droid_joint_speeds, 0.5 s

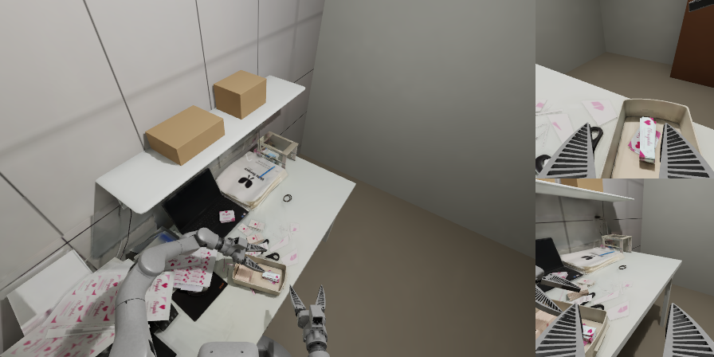R joints -126 6 8 -164 4 -16 8, 347 -258 236, 94 0 -33, 0 -100 -1, 119. L joints -34 26 134 -61 -78 -25 -47, 529 -83 112, -6 -85 -53, -100 9 -3, 98. Camera -63 -61 1311, 70 -3 -72, -1 -100 3

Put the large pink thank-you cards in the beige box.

[0.00, 0.00, 0.00, 0.00, 0.00, 0.00, 0.00, 0.01, 0.06, -0.02, -0.10, -0.07, -0.33, 0.09, 0.73, 0.17]
